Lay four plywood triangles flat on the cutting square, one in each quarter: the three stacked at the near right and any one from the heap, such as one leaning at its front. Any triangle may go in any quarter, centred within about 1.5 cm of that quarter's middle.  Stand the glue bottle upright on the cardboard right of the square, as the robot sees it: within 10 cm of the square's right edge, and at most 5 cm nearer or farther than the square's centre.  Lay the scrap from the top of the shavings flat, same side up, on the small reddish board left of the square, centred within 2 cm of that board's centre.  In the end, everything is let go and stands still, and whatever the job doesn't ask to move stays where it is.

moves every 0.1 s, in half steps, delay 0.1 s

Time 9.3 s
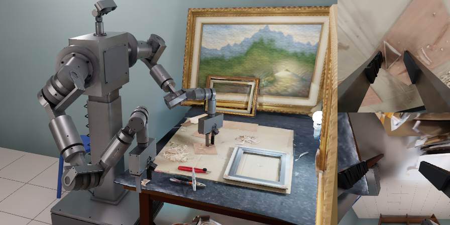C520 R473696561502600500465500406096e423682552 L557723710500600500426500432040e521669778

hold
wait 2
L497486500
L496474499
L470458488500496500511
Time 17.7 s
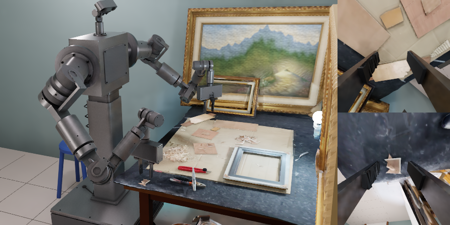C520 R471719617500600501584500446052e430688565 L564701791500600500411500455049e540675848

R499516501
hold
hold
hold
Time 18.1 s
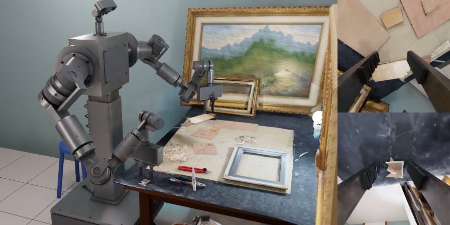C520 R471721617500600500585500447052e429688565 L564701791500600500411500455049e540675848

R501512501
R504522501500498497500
R503522500
R499520499
R499510499499500501495
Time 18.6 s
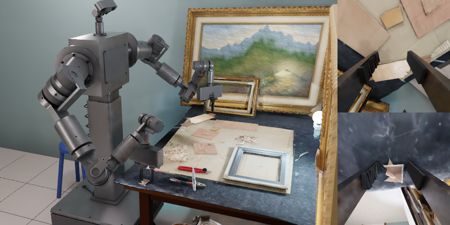C520 R471725618501600500585499447052e427689565 L564701791500600500411500455049e540675848

R500502500499500501495
R501500501500500500491
R500500500500500500491
R500500500500500500491
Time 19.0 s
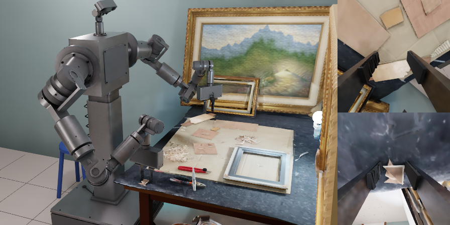C520 R471726617500600500585500447041e427689565 L564701791500600500411500455049e540675848

R500500500500500500491
R500500500500500500491
R500500500500500500495
R500500500500500500495
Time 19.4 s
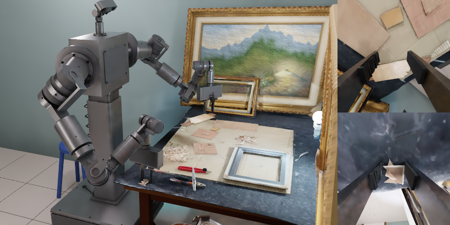C520 R471726617500600500585500447038e427689565 L564701791500600500411500455049e540675848

R500500500500500500495
R500500500500500500505
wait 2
R501486501
R504472504
R536464532504506496500
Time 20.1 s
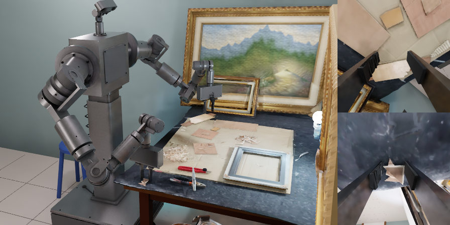C520 R471724618500600499585500447038e429689566 L564701791500600500411500455049e540675848

R564462557507512493500
R590468583510516490500
R607474600511518489500
R610478602511520489500
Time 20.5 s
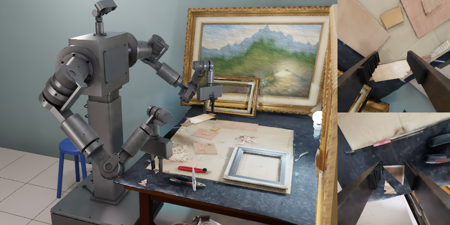C520 R487717631506600505579498439038e440686577 L564701791500600500411500455049e540675848

R610482602511520489500
R610488602511518489500
R610490602511518489500
R607494602510520490500
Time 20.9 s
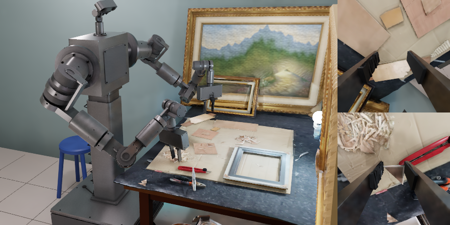C520 R511714653516598512569497427038e452681595 L564701791500600500411500455049e540675848

R608496604510520490500
R608498604510520487500
R608500604510520487500e526458602
R607506602510518490500e524450604
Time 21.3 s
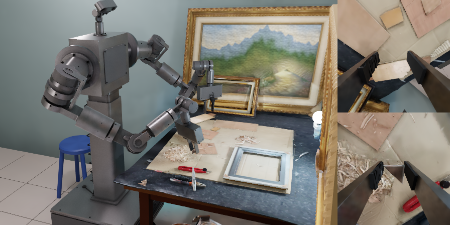C520 R536714674528595515556497417038e460673614 L564701791500600500411500455049e540675848

R604510602511518491500
R581516580508514491500
R558522560506510494500
R530524532503506497500
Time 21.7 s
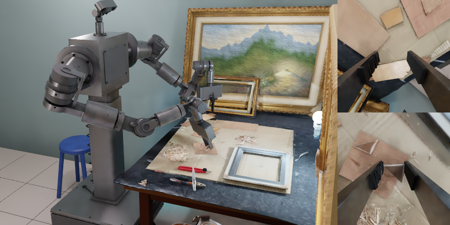C520 R556717693536591518545500411038e464662631 L564701791500600500411500455049e540675848

R507520510
R501512501
hold
hold
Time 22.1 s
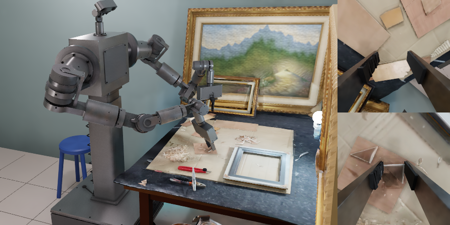C520 R559720696537591518544500410038e465659635 L564701791500600500411500455049e540675848

hold
R499502501500500500514
R499502501500500500511
hold
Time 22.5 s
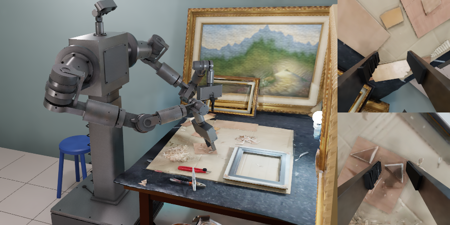C520 R559720696537591518544500410048e465659635 L564701791500600500411500455049e540675848

hold
hold
hold
R499490499
R497480497
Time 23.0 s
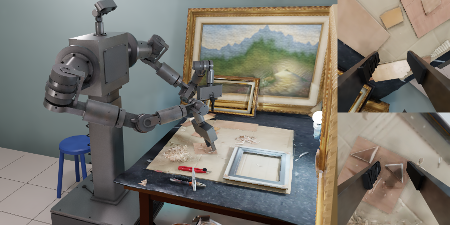C520 R558720696537591518544500410049e465660634 L564701791500600500411500455049e540675848

R476474476497490503500
R456470459494482503500
R434478438493476504489
R417484424490470507489
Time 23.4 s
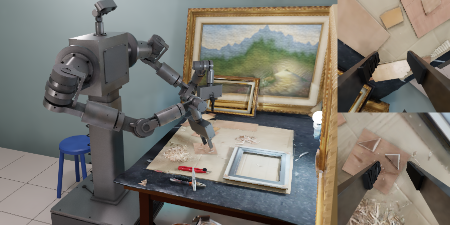C520 R551714690533592519553498415046e463664628 L564701791500600500411500455049e540675848

R413490417489470506500e467558439
R412494416489468506500e464554442
R410498417490468507500
R412500416489468506500
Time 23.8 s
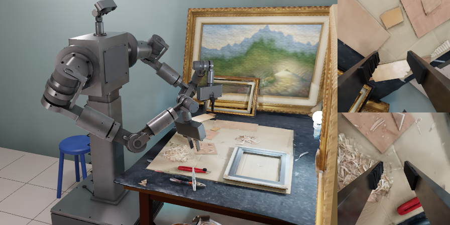C520 R529711671523596518574495433039e457676613 L564701791500600500411500455049e540675848

R412502416489468506500
R410504417489468506500
R410506417489468506500
R410506417489468506500
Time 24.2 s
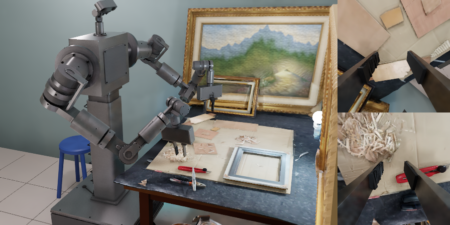C520 R512712655515598515587494452039e451682599 L564701791500600500411500455049e540675848

R412508416489468506500
R410510414489468506500
R410512417489470506500
R410514417487468507500
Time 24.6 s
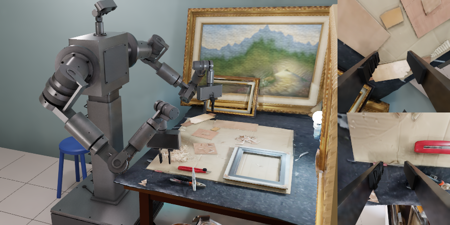C520 R492713638508599509597495475039e443686583 L564701791500600500411500455049e540675848

R413518417487468507500
R414522419490470507500
R430526437492476506500
R447528451493482504500
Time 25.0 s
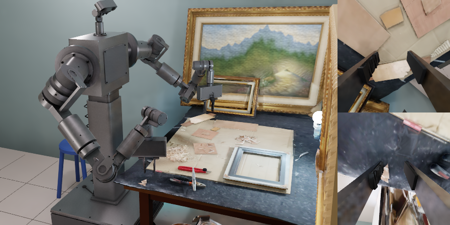C520 R472718620501600502600499500039e432688568 L564701791500600500411500455049e540675848

R471526472496490501500
R490524490
R497514497
R499504499
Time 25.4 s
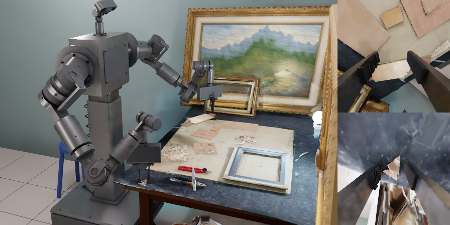C520 R468722616500600500600500505039e427688563 L564701791500600500411500455049e540675848

hold
hold
R500508500
R500514500500502500500
R499514499
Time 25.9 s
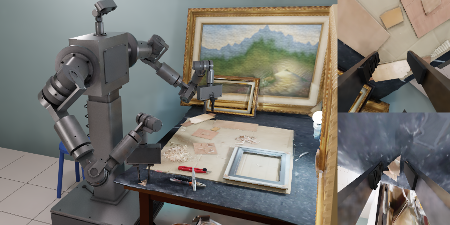C520 R468724616500600500600500504039e426689563 L564701791500600500411500455049e540675848

R499514499
R500508500500500500495
R500502500501500501495
R500500500500500500491
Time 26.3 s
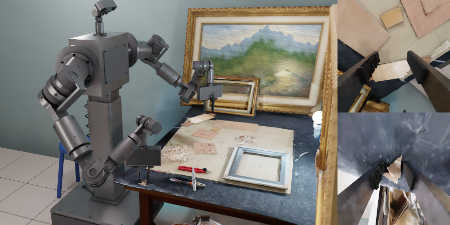C520 R468726616500600500600500504035e425689563 L564701791500600500411500455049e540675848

R500500500500500500491
R500500500500500500491
R500500500500500500491
R500500500500500500491
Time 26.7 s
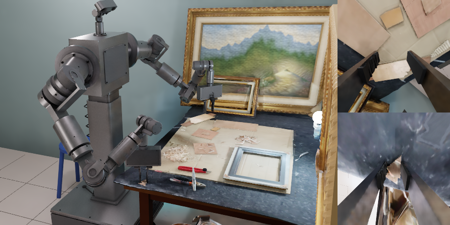C520 R468726616500600500600500504025e425689563 L564701791500600500411500455049e540675848

R500500500500500500495
R500500500500500500495
R500500500500500500495
R500500500500500500505
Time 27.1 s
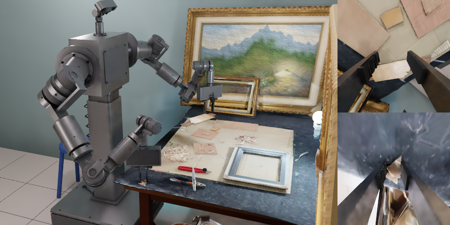C520 R468726616500600500600500504025e426689564 L564701791500600500411500455049e540675848

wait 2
R501484504
R504470507500502500500
R533464541504514499500
R557464573507522496500
R577470601508528494500
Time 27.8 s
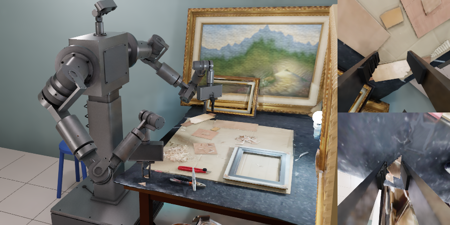C520 R473720622501600502600499497025e432688570 L564701791500600500411500455049e540675848

R589476618511534494500
R592482627511536494500
R590486625511536494500
R590488625511536494500
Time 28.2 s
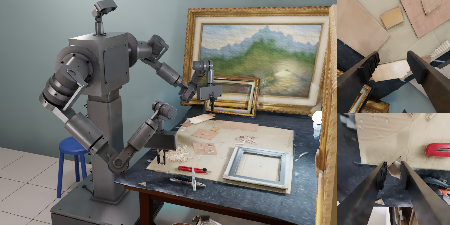C520 R492715646507599508595496470025e445686591 L564701791500600500411500455049e540675848

R589492624510536496500
R589496624510534496500
R589496624511534494500
R589498624511536494500
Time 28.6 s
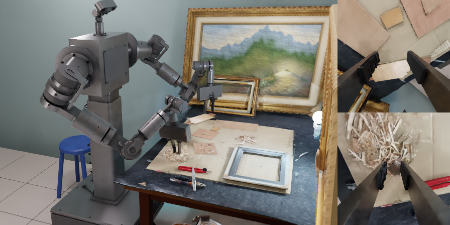C520 R512715673514598513583496444025e453680614 L564701791500600500411500455049e540675848

R589502624510536496500
R587508622510534496500
R587510622510534496500
R569518598507528496500
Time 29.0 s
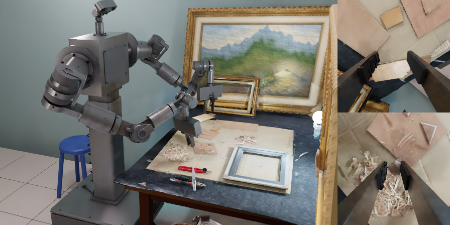C520 R532716699522596516564498423025e458668634 L564701791500600500411500455049e540675848

R550522575506520497500
R526522539504510499500
R504520513
R499514501
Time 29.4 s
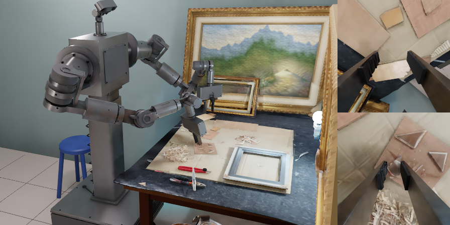C520 R541721712526595517554500416025e461657647 L564701791500600500411500455049e540675848

hold
hold
hold
R501500499500502500514
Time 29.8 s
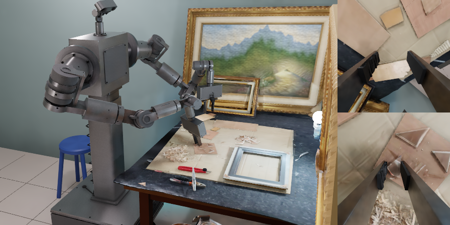C520 R541722712526595517554500416025e460658647 L564701791500600500411500455049e540675848

R500500500500502500511
hold
hold
hold
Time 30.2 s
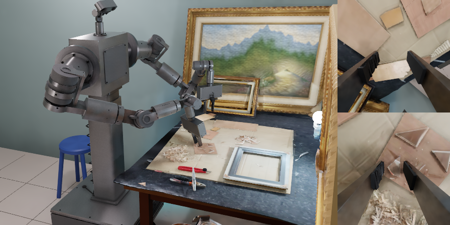C520 R541722712526595517554500416036e460658646 L564701791500600500411500455049e540675848

hold
R500490497500498500500
R499478496
R480472472497484500500
R463470449494472500500
R448480421492460500500
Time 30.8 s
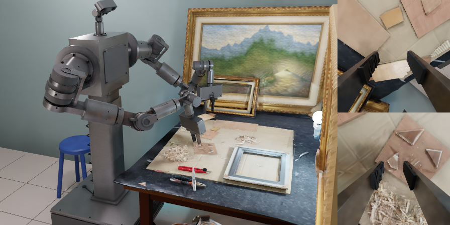C520 R537716706524596518563499423036e460663640 L564701791500600500411500455049e540675848

R434484404489450500500
R430490397489448500500
R431494396492448500500
R430496395492448500500
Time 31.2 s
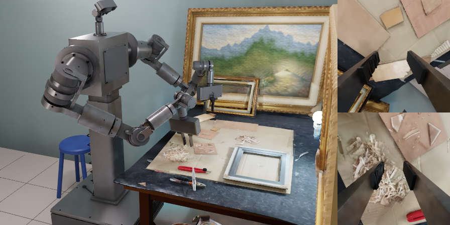C520 R523713688517597518586494450036e458673624 L564701791500600500411500455049e540675848

R430500395489448500500e477538415
R430502395489448500500e475532417
R428502396489446500500
R430504395489446500500
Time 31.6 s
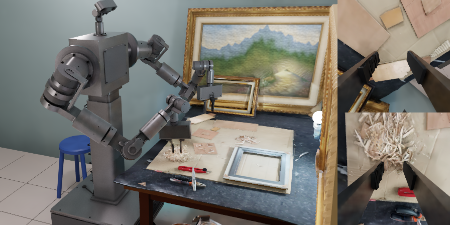C520 R507712666510598516599492489036e453680605 L564701791500600500411500455049e540675848

R428506396490448499500
R428508396489448500500
R430510395489448500500
R430510395490448501500
